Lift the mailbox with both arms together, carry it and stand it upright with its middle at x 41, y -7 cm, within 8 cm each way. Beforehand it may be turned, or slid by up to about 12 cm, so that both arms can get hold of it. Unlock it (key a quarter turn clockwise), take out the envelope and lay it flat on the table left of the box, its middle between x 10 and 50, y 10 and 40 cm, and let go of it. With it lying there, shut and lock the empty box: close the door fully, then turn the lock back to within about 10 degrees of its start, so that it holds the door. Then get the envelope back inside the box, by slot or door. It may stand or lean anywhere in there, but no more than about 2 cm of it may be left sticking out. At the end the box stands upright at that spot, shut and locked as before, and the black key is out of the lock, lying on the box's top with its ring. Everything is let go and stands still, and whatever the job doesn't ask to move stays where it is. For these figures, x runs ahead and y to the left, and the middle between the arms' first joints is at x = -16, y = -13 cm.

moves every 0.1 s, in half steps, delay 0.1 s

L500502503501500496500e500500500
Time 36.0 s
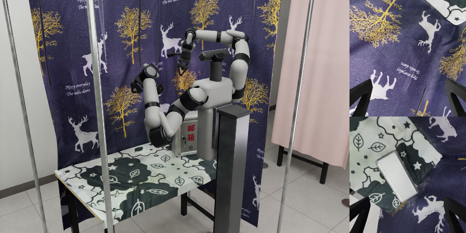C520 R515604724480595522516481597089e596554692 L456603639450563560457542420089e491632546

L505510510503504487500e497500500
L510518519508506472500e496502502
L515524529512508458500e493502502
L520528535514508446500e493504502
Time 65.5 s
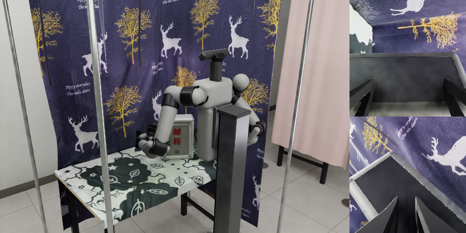C520 R536694715439439551493568573020e621667656 L480693707534499594500400499084e486663585

R482492490500494503500 L548500496501510493500
R485494490500494503500 L548500496501512493500
R485494490500494503500 L548498496501512493500
R485492490500494503500 L548500496501512493500
R485492490500494503500 L548500496501512493500
R485494490500494503500 L548500496501512493500
R485494490 L548500496501512493500
R485492490500494503500 L548500496501512493500
R485492490500494503500 L548500496501512493500
R485486490500494503500 L549490497502512494500
R485480490502494504500 L549482497502512494500
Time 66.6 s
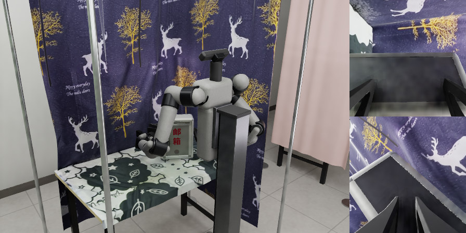C520 R535694716439439551493568573020e621667657 L479693707533500594500400499084e485663585

R485462490503494503500 L548464499505512494500
R483446489505494504500 L544448500506512492500
R475434489508492506500 L537440500508510491500
R469434490508492506500 L531438500508510494500
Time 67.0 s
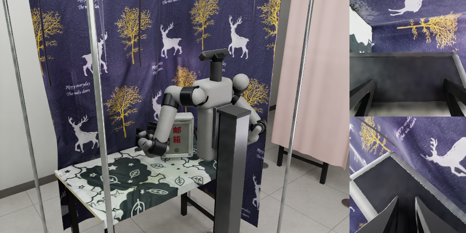C520 R535690716439441552494569572020e623666658 L479689707533501594501400501084e485662584

R458440491506490505500 L520444501506508492500
R449442496506490505500 L510446503508508494500
R436452498508488506500 L499456504508508494500
R430462499508488506500 L495466506508508494500
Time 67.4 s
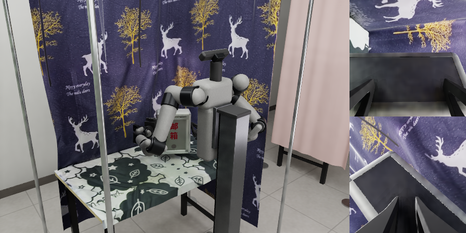C520 R530684717438441551493569572020e623665661 L474683707531501595501400501084e482661584

R425470499508488506500 L492478504508508494500
R423472501505488507500 L490478505508508494500
R422472502505486507500 L488476508508506494500
R422470502506486508500 L489478509509508492500
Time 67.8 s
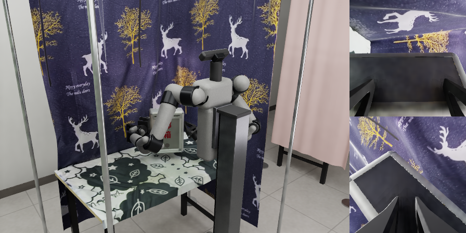C520 R518684719435441549490570571020e615668664 L463682707527502596501400501084e479658586

R422468500508488506500 L489476509509508492500
R420468498505488507500 L488476511508508494500
R420468498506488508500 L490474512510506495500
R420468498506486508500 L488474514510506495500
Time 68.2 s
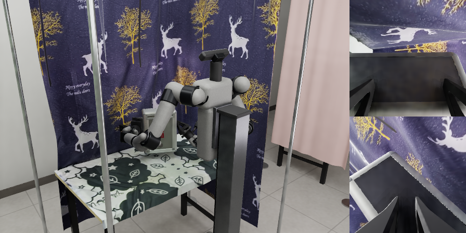C520 R506684722434441546488569571020e606670667 L451682707523502597500400502084e476656590

R420468495505486507500 L489476517510508495500
R419470494505486507500 L487474518510508495500
R418470491505486507500 L487474518510506495500
R418468491506486508500 L489474519510506495500
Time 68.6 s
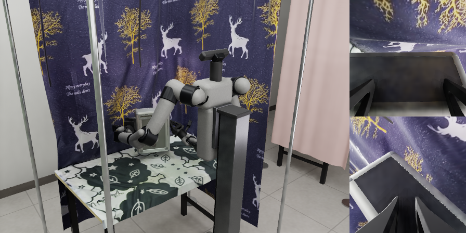C520 R494684725432441543485569570020e596672670 L440683707519502598500400502084e472653595

R428474489506488508500 L495482522510508495500
R435480487506488508500 L502488523511508493500
R446488486506488508500 L513498524511508493500
R455492485506490508500 L522504524511510493500
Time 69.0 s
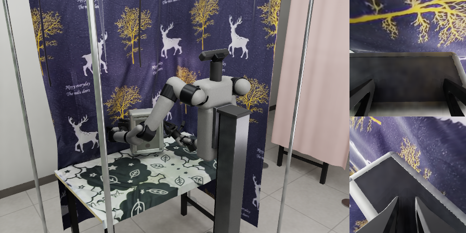C520 R484686727430441541483570570020e586672672 L431685707516502599500400502084e470650601

R466496482506492508500 L532506524510512495500
R471496481505492510500 L538506524508512494500
R476486482508492509500 L542498525508512494500
R477482483506492508500 L544496522508510494500
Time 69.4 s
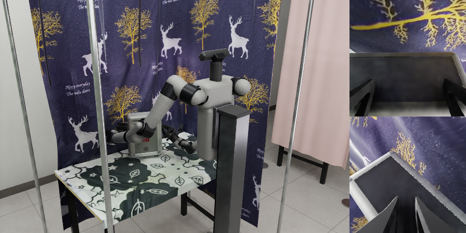C520 R482692727430441541482570569020e580672671 L429691707515502599500400502084e469648605

R477478483506492508500 L544494522508510494500
R477480483505492507500 L544498522508510494500
R477484483503492505500 L544500522508512494500
R480488483503492505500 L544504522505512494500
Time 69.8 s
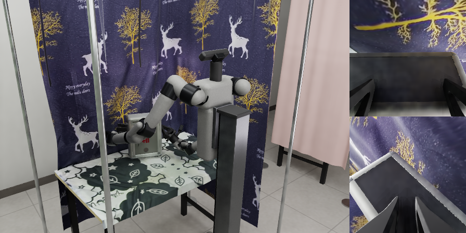C520 R482693727430441540481569570020e578672671 L429692707515501599500400501084e469648607

R481492482503492505500 L547506522504512493500
R481494482502494504500 L548512517502512494500
R483494483500494503500 L548508517502512494500
R483494483500494503500 L550506518502512494500
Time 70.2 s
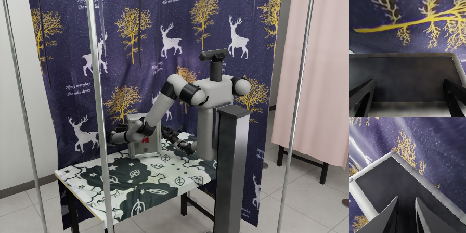C520 R481694727431439539480568571020e577672671 L428692708515500599500400500084e469647609

R483494483500494503500 L550506518501512493500
R484494484500494503500 L550506518501512493500
R484494484500494503500 L550504518502512494500
R483492483500494503500 L550504518502512494500
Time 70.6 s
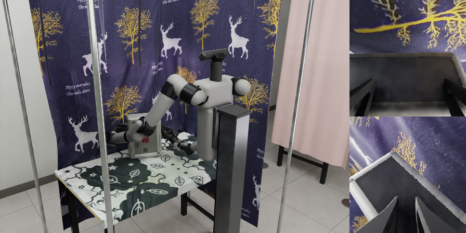C520 R481694727431439539480568571020e576672671 L428692708515500599500400500084e469647609

R484492484499494502500 L550504518502512494500
R484494484499492502500 L550506518501512493500
R484494484499494502500 L550506518501512493500
R484494481500494503500 L550504518502512494500
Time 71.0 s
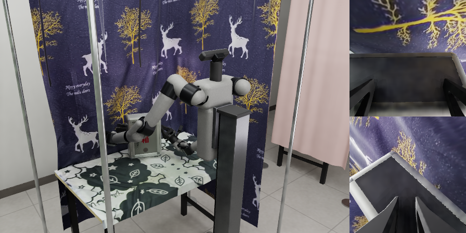C520 R481694727431439539480568571020e576672671 L428692708515500599500400500084e469647609

R484494481500494503500 L550504518502512494500
R496496489500494503500 L537502512502512494500
R508498496500494500500 L523502507501512493500
R518502500 L513500500501512493500
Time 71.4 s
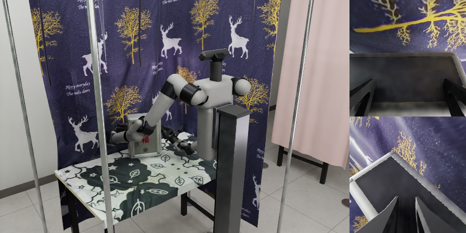C520 R482694727431439538479568570020e577672671 L428693708516500599500400500084e468646610

R524502502 L500496494502506494500
R531504492 L491496474
R535506483497500503500 L486498457
R534512466492498501500 L496516436501500498484
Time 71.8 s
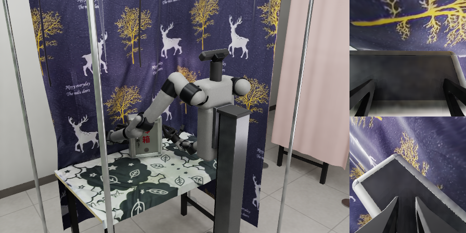C520 R485693726430438536477567570020e581673671 L429692706521498598498400499084e467643612

R532512456486498501500 L511536425500500497484
R524510468487498500500 L515534445498498496493
R522512474486498498500 L522538453500496494478
R520508470480498499500 L533542455501494493477
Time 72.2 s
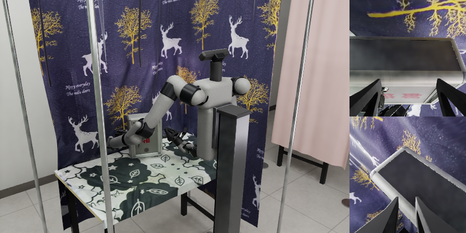C520 R489695719430441539475573564020e589674667 L430697695520498598497400499062e469648601

R517506467479496500500 L535540459501494493489
R517514467479494500500 L542556457498492490488
R518512476480496499500 L540546468501492490487
R514506478482498500500 L539534478501492490493
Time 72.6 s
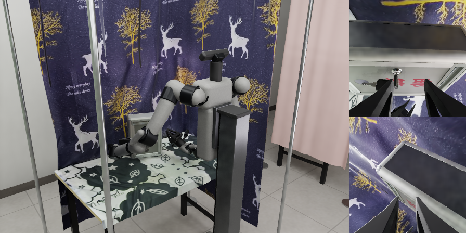C520 R492695713428446545473581553020e596674665 L437704689516497599493400498033e473654592

R512506479486498501500 L530526483501494493500
R510506485489498501500 L523520482501494496500
R512506486487498500500 L509512486
R511504483487498500500 L504504493
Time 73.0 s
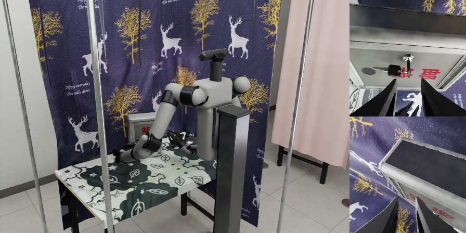C520 R493696709428450548471585544020e600673663 L444709687512495599489401497029e478658587

R510506482487498500500 L494500495
R510508485487498500500 L494498495
R509504486489498501500 L495498496
R509504486489498501500 L496498499
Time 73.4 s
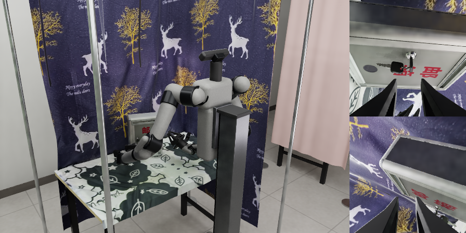C520 R494697706427454550471588537020e603673662 L444709686512495599489401497029e479658586

R509504486490498499500
R508504491493498499500
R505504497
R504502501
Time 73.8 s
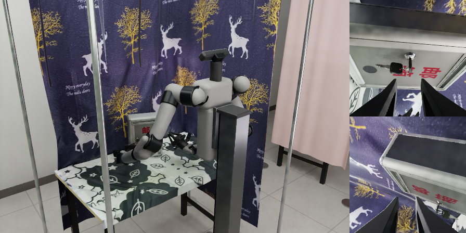C520 R495697704426457551470590532020e605672661 L444709686511495599489401497029e479658586

hold
hold
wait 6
L507500519501510498500
L514498536503518500500
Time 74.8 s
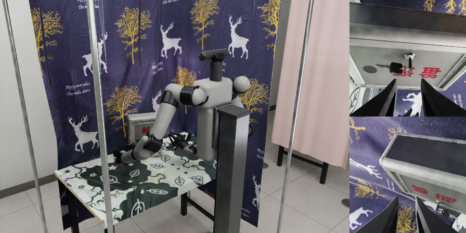C520 R495697704426457552470590532020e606672661 L443710686512496599489401497029e478658587

L512490536503514500500
L510482537506510500500
L514494530503510500500
L516502521500510500500
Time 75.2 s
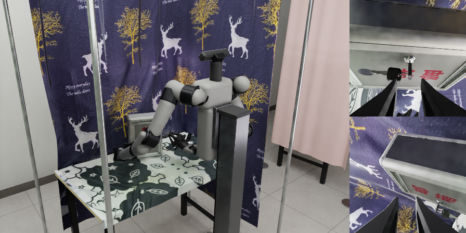C520 R495697704426457552470590532020e606672661 L444709691520495598489401497029e475656595

L515494523501508498500
L510496522
L512498520
L514500514501504498500
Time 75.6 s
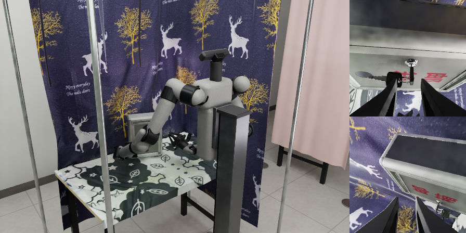C520 R495697704426457552470590532020e606672661 L445709695523494597489401497029e474655600

L511502512
L510500513
L511496517
L511498515
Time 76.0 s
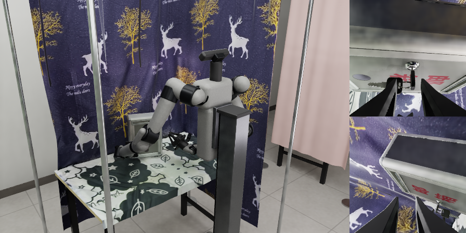C520 R495697704426457552470590532020e606672661 L446709697523494597488401496029e474655602

L508502506500502500471
L507504501498502499471
L507504501498502499486
L507504501
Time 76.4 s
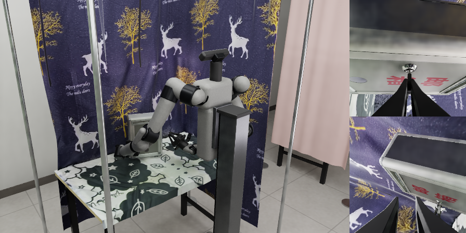C520 R495697704426457552470590532020e606672661 L446708699524493597488401496004e474654603

L508506499
L507506501
L507506501
L506504500
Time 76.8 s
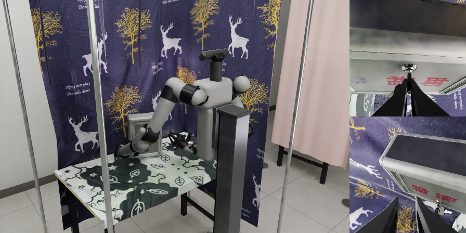C520 R495697704426457552470590532020e606672661 L446708699524493597488401496004e474654604

L504502501
hold
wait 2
L503500500496502515497
L503502500493502530497
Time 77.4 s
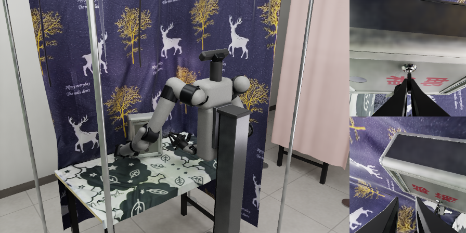C520 R495697704426457552470590532020e606672661 L447708699525495597490401497004e474654603

L498504496492498535497
L495504490492496535497
L496504492489498535497
L495504490490498533497
